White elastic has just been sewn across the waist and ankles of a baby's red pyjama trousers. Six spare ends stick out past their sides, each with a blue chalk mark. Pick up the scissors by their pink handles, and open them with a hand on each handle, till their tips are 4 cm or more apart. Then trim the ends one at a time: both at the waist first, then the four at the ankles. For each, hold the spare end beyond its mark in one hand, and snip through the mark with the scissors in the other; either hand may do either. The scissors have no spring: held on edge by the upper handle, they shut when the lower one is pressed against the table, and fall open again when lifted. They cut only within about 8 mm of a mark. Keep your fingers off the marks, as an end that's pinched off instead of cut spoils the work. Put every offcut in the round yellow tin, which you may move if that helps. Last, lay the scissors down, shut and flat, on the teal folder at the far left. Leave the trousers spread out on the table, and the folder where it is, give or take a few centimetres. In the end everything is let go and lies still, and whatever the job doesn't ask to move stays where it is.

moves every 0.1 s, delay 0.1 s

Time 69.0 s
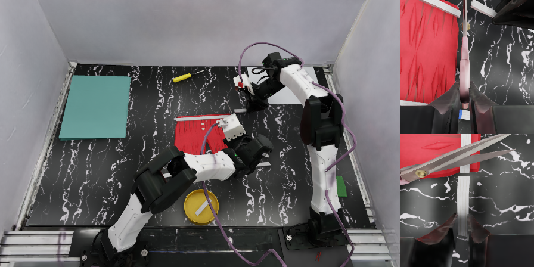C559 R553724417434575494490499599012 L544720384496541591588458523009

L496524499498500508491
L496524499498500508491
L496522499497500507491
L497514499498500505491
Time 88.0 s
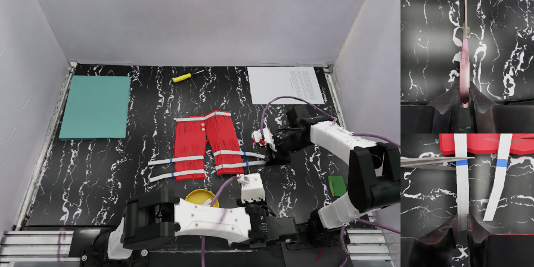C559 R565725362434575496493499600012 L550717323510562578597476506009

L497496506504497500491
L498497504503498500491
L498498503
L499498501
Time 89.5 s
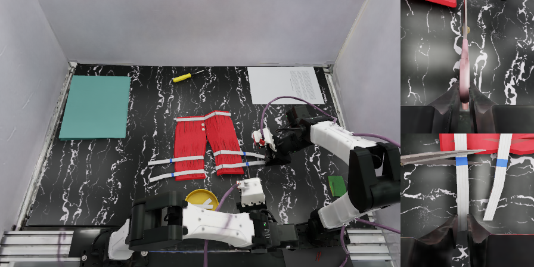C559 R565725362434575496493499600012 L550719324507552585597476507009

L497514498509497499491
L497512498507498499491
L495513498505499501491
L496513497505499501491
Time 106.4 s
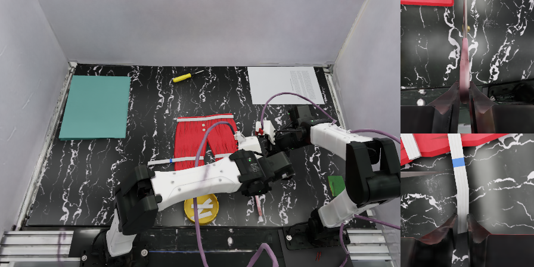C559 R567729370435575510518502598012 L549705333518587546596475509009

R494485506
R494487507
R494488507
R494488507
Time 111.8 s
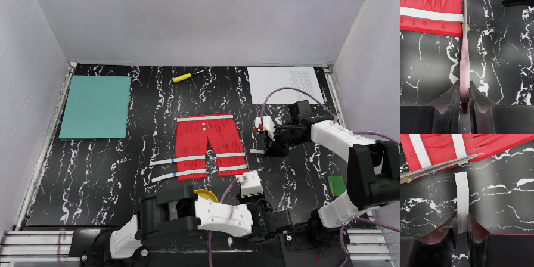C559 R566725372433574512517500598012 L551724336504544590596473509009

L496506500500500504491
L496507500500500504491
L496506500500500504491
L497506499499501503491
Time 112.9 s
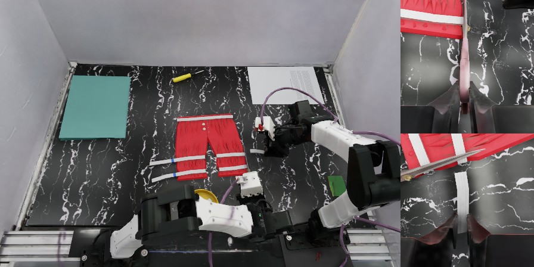C559 R566725372434574512518500598012 L551724337503542591596473509009

L498505498
L498505498
L498505498
L498505499
L499505499
R501496499 L501495499499500499491
R503493499 L504485499500500497491
R503493499 L501477502496501499491
R502493500 L497470505491502502491
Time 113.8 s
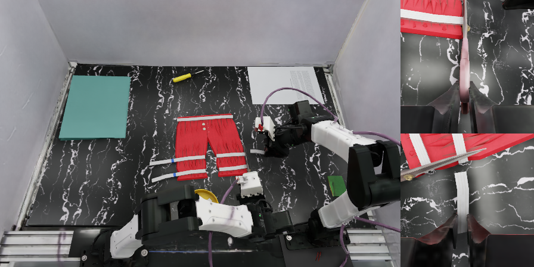C559 R566725371434574511518501598012 L551724337503542591596473509009

R502493502 L492457507485503502491
R502494503 L489444509480503501491
R501493504 L493445509485501497491
R500491496500500499490 L497438508488500490491
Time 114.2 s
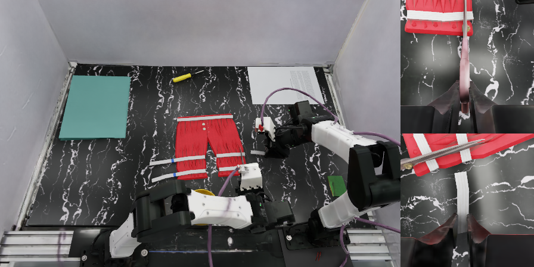C559 R566725370434575511518502598012 L547721337501557582598485510009

R499489489498501497490 L501432507491500485491
R498488483497502496490 L502424509491499481491
R498491486497503497490 L506427512495498481491
R498497489496503498490 L507437512500498482491
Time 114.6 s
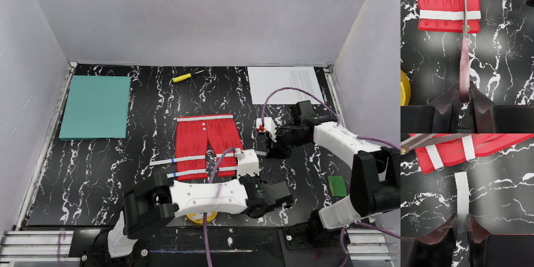C559 R566721368436576512518500598012 L544712338502571571598484513009

R498501480492505496490 L499441512499497484491
R497502469489507494490 L490440515496496484491
R496501459487509492490 L483431521494494482491
R498502466489508494490 L490432521499494481491
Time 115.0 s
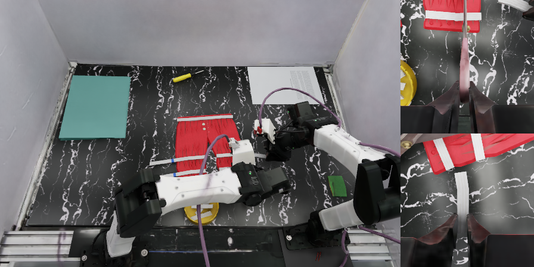C559 R565719364438578510520503598012 L541708339503576565597483516009

R498504466488511494490 L488433521500494480491
R497506463486513493490 L485438521500493480491
R495507457485514492490 L480440524498492480491
R491504457486514492490 L477437534501489478491
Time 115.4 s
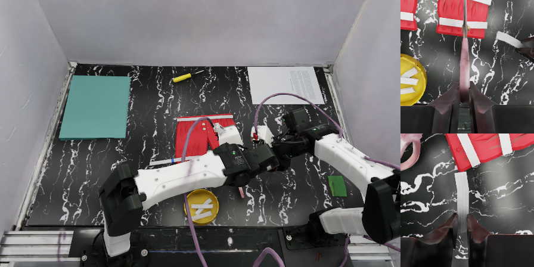C559 R563718354443582508527509596012 L534701343504582558595478524009

R491505462487515493490 L479436539505489476491
R490507464488516492490 L483436541508489475491
R495508474490514494490 L492442532509492478491
R487508476493512495490 L501444535512493475491
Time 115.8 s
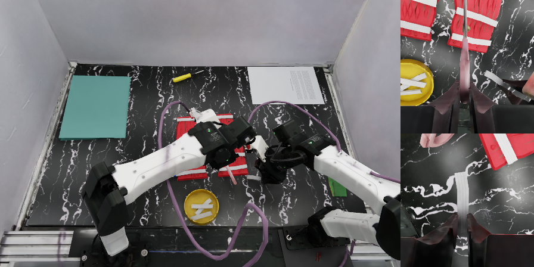C559 R558718341448586505535516592012 L523693353506585553588470538009

R478507478496510496490 L509444540514494471491
R476507480498508496490 L512444540515495470491
R468503486500508500490 L512445540516495470491
R464500493502510502490 L516446536516497470491
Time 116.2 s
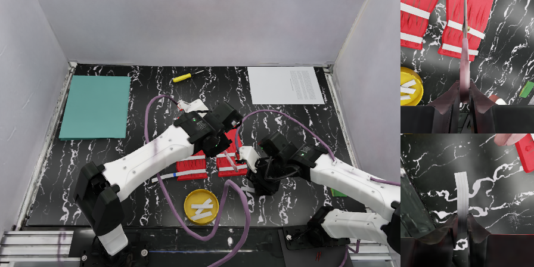C559 R553718333452588503537517591012 L522691359513583554582460542009

R457498495504511504490 L520447534516499469491
R464499498503509504490 L518448529516499473491
R461497502503512506490 L517445528516499472491
R456494504503514508490 L517442526517500471491
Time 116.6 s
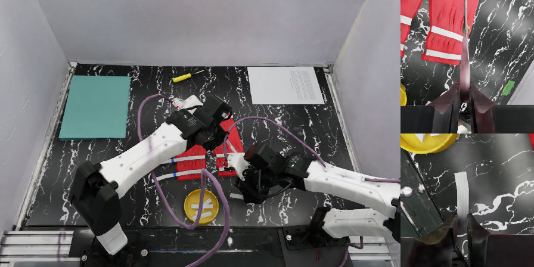C559 R544719328451587506541517590012 L524692365525580555574448542009

R447493500503514509490 L516441528517500468491
R454492501503511509490 L513441525517499472491
R452490504502514510490 L513439523517500471491
R450490505502515512490 L512438520517501469491
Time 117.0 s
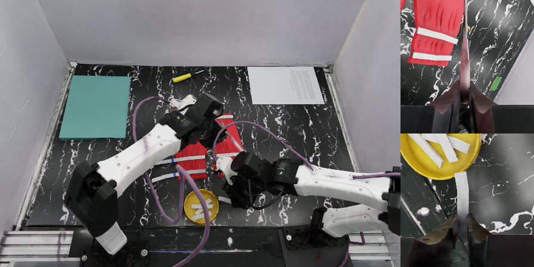C559 R534719325448585509546518587012 L525693369535576555567439542009

R443491503502516513490 L510439519516502467491
R439498500501516514490 L503439518516503465491
R439503502501517515490 L500437516517505463491
R452501506501515513490 L503435514518504468491
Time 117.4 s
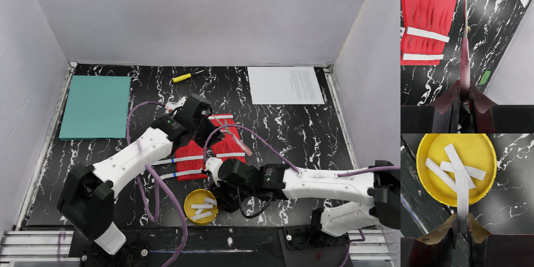C559 R523720323445583513552521583012 L523695370547571553558430541009

R465509508502511511490 L498432512520505468491
R475516510503508510490 L494430510522507467491
R481520509503506508490 L483432507523507467491
R489525506502505505490 L475432506524506468491
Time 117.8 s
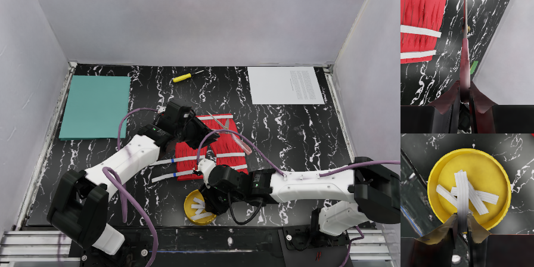C559 R515724323441579518557525578012 L519696370561561552546420539009

R491516504502504504490 L475430504526506470491
R489505505502504505490 L476429501528507472491
R489500505502503505514 L476431500528506475491
R491501504502503504514 L477433499528505478491
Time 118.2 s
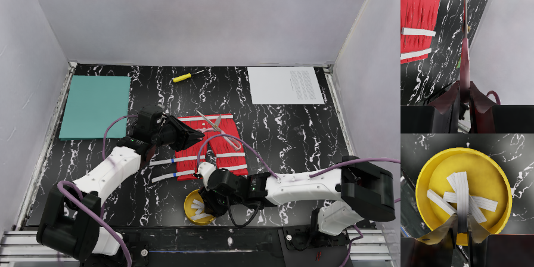C559 R515729323440578518558526578012 L507694369572544554529411534009

R493502503502503503513 L481437499527503482491
R493503503502503502500 L484440499526502485491
R495490503501503501500 L491442500524502488491
R498476502 L497445501522502490491
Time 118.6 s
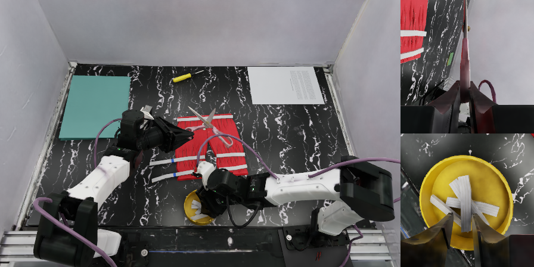C559 R513729324439577520558526577025 L501692369575534557521406529009

R498459502 L500447502520502492491
R497445502500501503500 L501450502519502493491
R497445501501501504500 L500452502518501493491
R501455500498502506500 L500452503518500493491
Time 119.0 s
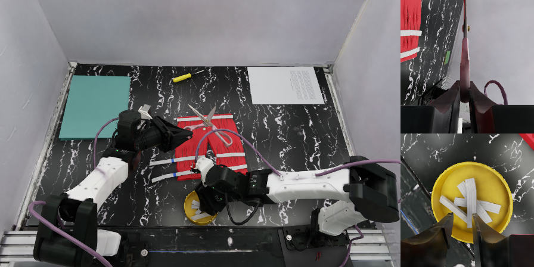C559 R512720324438576521559526577025 L501690368576530557519405526009

R504466498496503507500 L500454503517500494491
R504477498492504512500 L500463504515500495491
R500480497490505519500 L500474505511500497491
R500484497488505523500 L500483507508499498491
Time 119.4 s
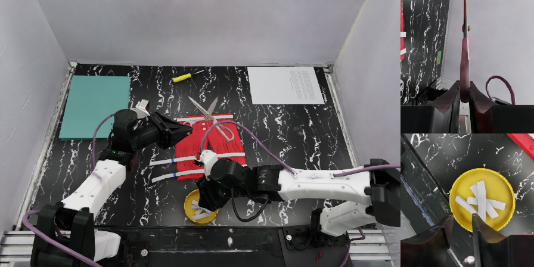C559 R512711324433571521558533574025 L501681368578521559515402516009

R498485495488505526500 L500488506505499499491
R496480495488504529500 L500493505503499500491
R495475494488503532500 L500498503
R498472493488502534500 L500502502
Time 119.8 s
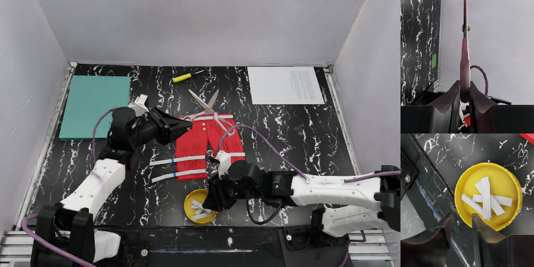C559 R515713323422560519556552565025 L501677369578516560513401510009

R500470492489501534500 L500505501
R505468491489499534500 L500505501
R508466490489498534500 L500505501
R508462499488500533508 L500504501
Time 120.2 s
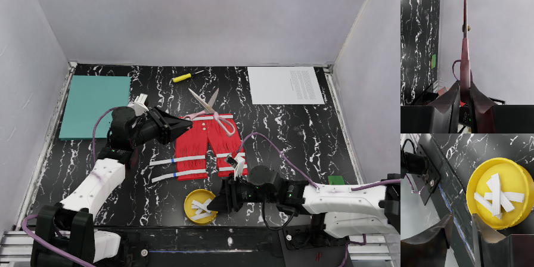C559 R519712321409539517541574553025 L501677369578516560513401510009

R507459506487502531508 L500504501
R504454520485505528512 L500504500
R504453529484506525507 L500503500
R502464521488503519505 L500503499
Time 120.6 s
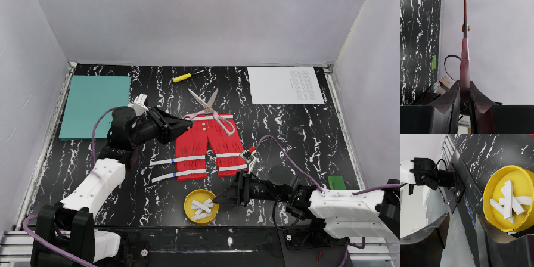C559 R522706326404521520527588539036 L501677370578517561513401510009

R505469521488503516507 L501502499
R507469522488502516507
R508473521490502514505
R512473526489504514508
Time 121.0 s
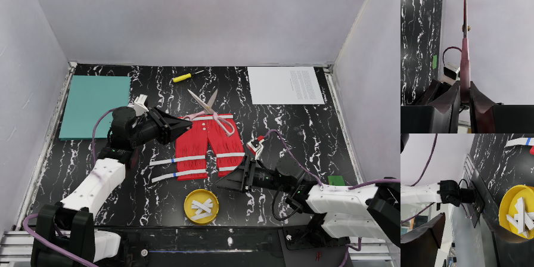C559 R524700335404511527517595524045 L501678370577517561513402511009

R513471524489503515507
R514471523490502515505
R518471526490503515507
R520471525490502516507
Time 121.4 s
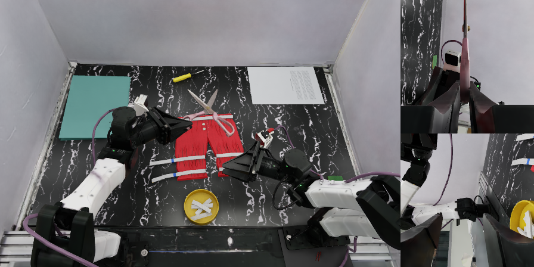C559 R530695345406504535507599508054 L501678370577517561513402511009

R520470524492502515505
R522470525492502516506
R524469524492501516506
R521470522494501514500
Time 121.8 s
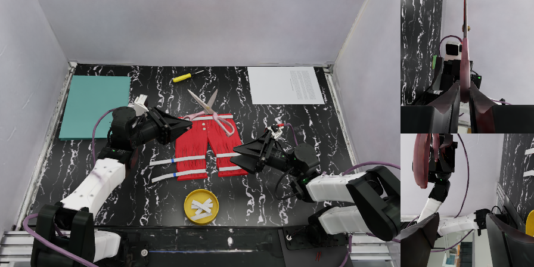C559 R536691353409498542496600496061 L501678370577517561513402511009

R510470521497500512500
R498471519499498510500
R484476519501498507492
R477481518501498504492
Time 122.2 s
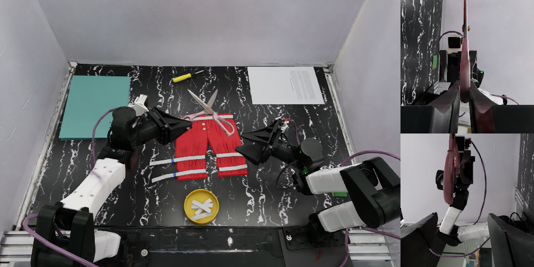C559 R539686361411492545485598488063 L501678370577517561513402511009

R477484513503499503494
R479487512503500502494
R484491513502502501494
R486492513
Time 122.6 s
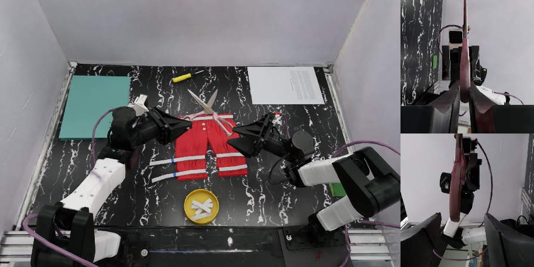C559 R533683364410489542483598488053 L501678370577517561513402511009

R487492512
R489494512
R491496510
R491496509
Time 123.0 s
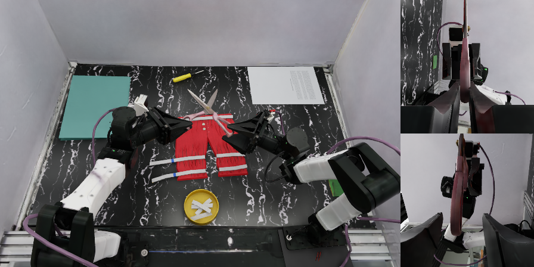C559 R529682366411488543482598488051 L501678370577517561513402511009

R491495508
R489494509
R492495508
R494496507
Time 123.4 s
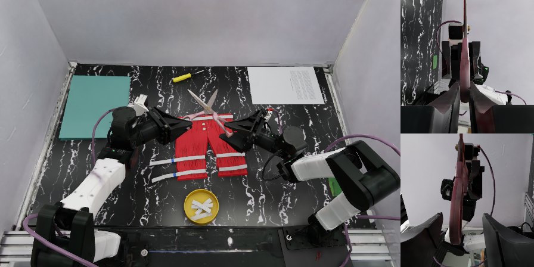C559 R527682367411488543481598488051 L501678370577517561513402511009

R496497505
R497497505
R497497504
R497497504
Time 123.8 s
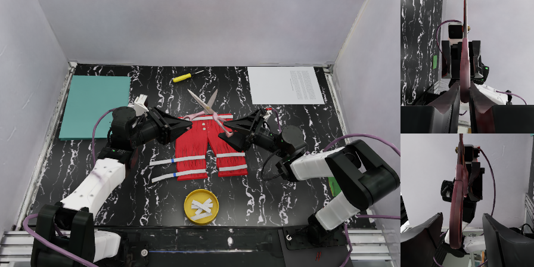C559 R527682368411488544481597488051 L501678370577517561513402511009

R497497503
R498498502
hold
hold
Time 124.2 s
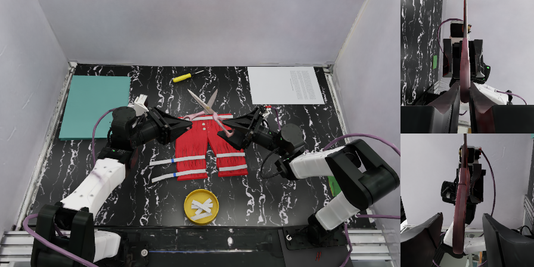C559 R526681368411488544482598490051 L501678370577517561513402511009

hold
hold
hold
R503500500500499500489
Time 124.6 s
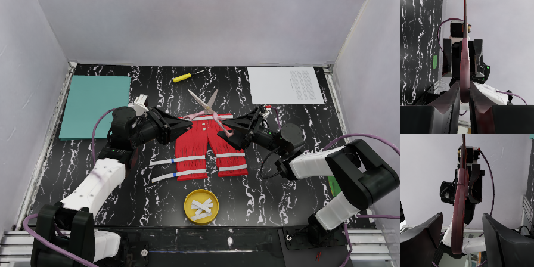C559 R526681369411488544482598490051 L501678370577517561513402511009

R506501499499499500489
R507502499499498500487
R508502498499498500494
R507502498
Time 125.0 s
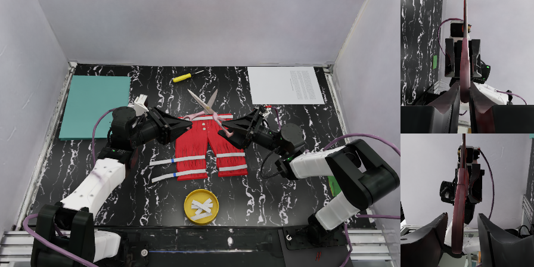C559 R526681369411489544483598490037 L501678370577517561513402511009

R505502497
R503502496
R503502496
R504502496
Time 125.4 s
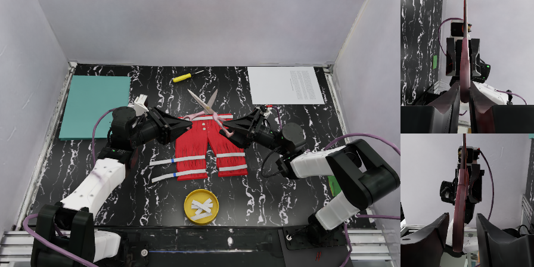C559 R527681369411489543483598490035 L501678370577517561513402511009

R504502496
R503502497
R503502497
R502501497
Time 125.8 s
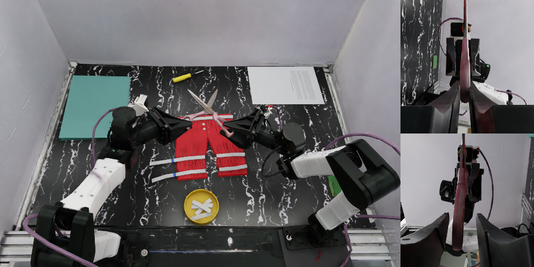C559 R527682369410489543483598490035 L501678370577517561513402511009

R501500498
hold
hold
hold
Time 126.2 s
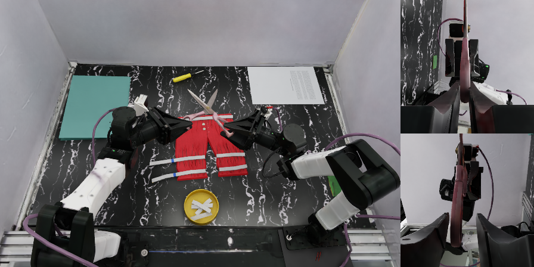C559 R528682368410489542483598489035 L501678370577517561513402511009

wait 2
R498498500
R497496500
R496495500
R495494500
R496494501
R496494501
R497493502
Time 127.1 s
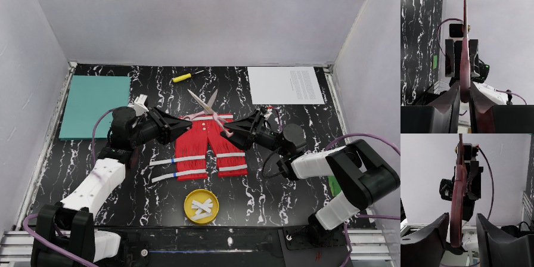C559 R527682368410489542483598488035 L501678370577517561513402511009

R497493502
R497493502
R497492502
R498492502
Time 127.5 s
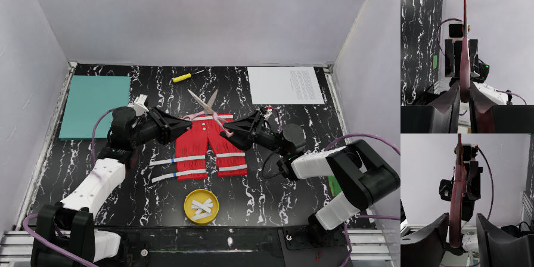C559 R527682368410490542483598488035 L501678370577517561513402511009

R498494502
R499497502
hold
hold
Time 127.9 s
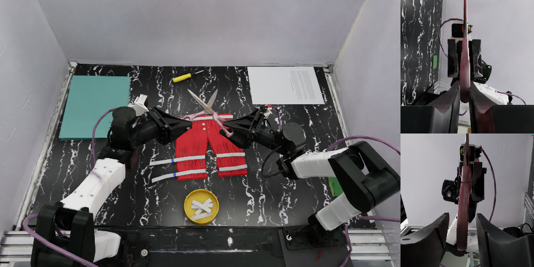C559 R527680368410489543482598489035 L501678370577517561513402511009

hold
hold
R500500500501499500480
R500501500500499500480
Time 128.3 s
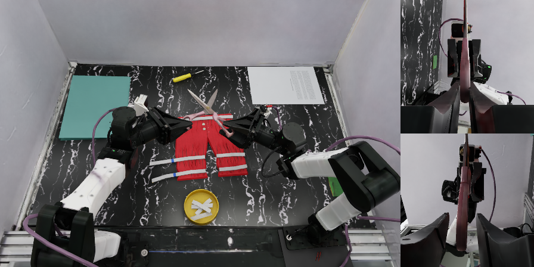C559 R527680368410489543482598489032 L501678370577517561513402511009

R500501500500499500472
R500501500500499500485
R500501499500500500492
R500500499500499501492
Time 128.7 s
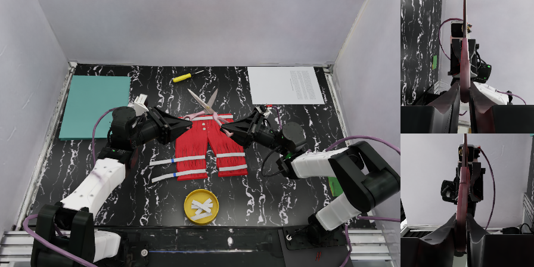C559 R527680368410489543483598489010 L501677370577517561513401511009

R500500499500499501492
hold
hold
hold
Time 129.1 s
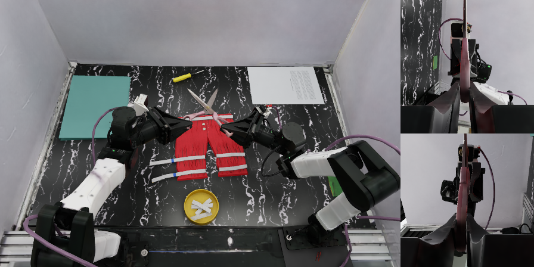C559 R527681368410489543483598490009 L501677370577517561514401510009

hold
L500501500499500499525
L500501500499500499525
L500501500499500500523
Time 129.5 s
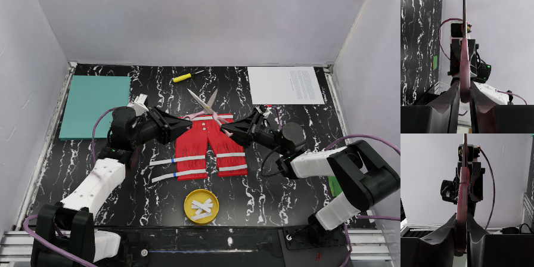C559 R526681368410489542483598489009 L501677370577517561513401510021

L500502499
L494502495
L489500491
L479498482
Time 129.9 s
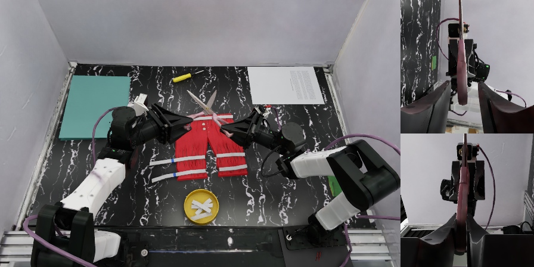C559 R526681368410489542483598488009 L501677370578516561513401510033

L470498476
R501508500500500493492 L476503479
R501519500500500486492 L488510484497502502500
R504527497499498478492 L498519490497504505500
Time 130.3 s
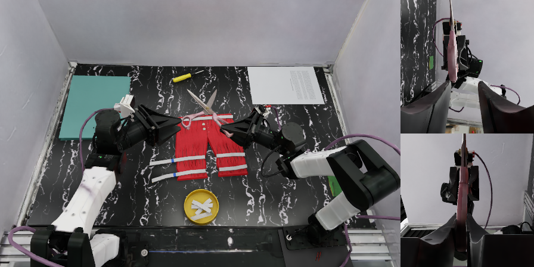C559 R526682368409492541486598487009 L493671365577513563511401506033

R507530495499497474492 L499526492498504508500
R511527491499494471492 L497530493502504512500
R512526486499492470492 L495532492505504515500
R515526477497489469492 L494535492507505518500
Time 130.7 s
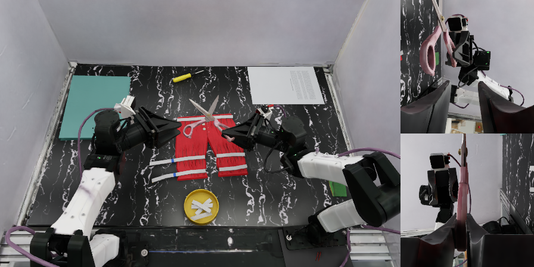C559 R528687367409509540505599488009 L493674364578516561517401504033

R517527469496488469492 L492537491508506520500
R520527459493485469492 L491538490510507521500
R522525453492484470492 L491537490511508522500
R524521446490483471492 L490536490512508523500
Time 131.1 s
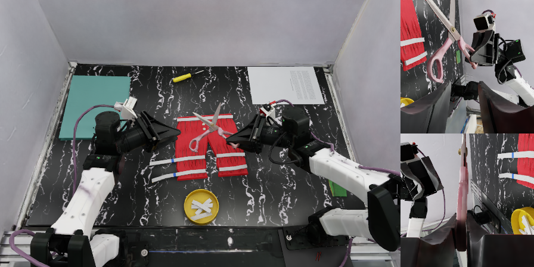C559 R532689361411532533531595491009 L491680362578522559533406493033

R524517441489482472492 L490536490512509523500
R523512438488482473492 L489535490513510523500
R522508438488483473492 L488533491513510523500
R522504442488485473492 L488531491513511523500
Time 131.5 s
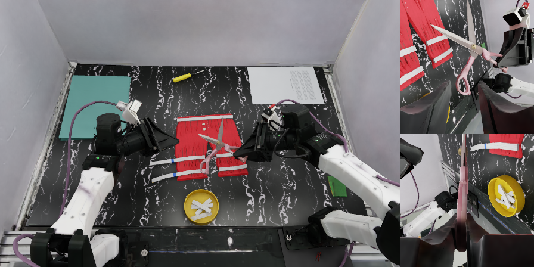C559 R537690348419556517556583492009 L489688360577531556551418475033

R522502446489488473492 L488530492513511523500
R520500454490491473492 L487529493513511523500
R519499459491494473492 L486527494514512523500
R514499468493497473492 L485525495514512523500
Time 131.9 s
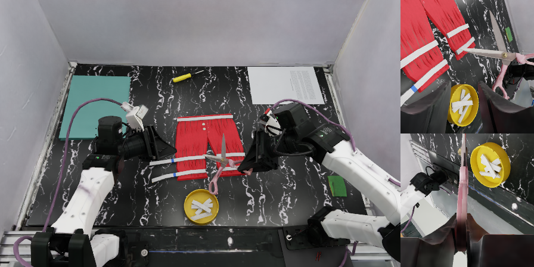C559 R539687338430571508571571496009 L488694358577538552561431461033

R510501476495500472492 L485524495513513523500
R503504483497504473492 L485523495513514523500
R499505488498507473492 L485523494512515523500
R492506492501509475492 L485523493511516522500
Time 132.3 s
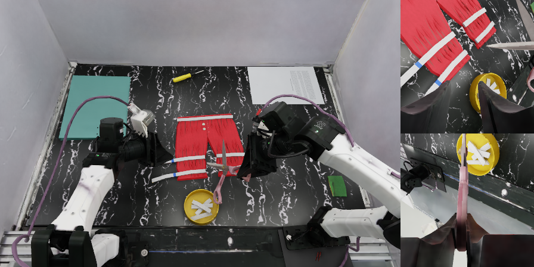C559 R536684332447585508585553500009 L485700356575547547566452443033

R486507495504510477492 L485523491511517522500
R479509496507510481492 L486523490510518521500
R475510495509510483492 L486523488509518520500
R484509498507509487492 L489518490506514516500
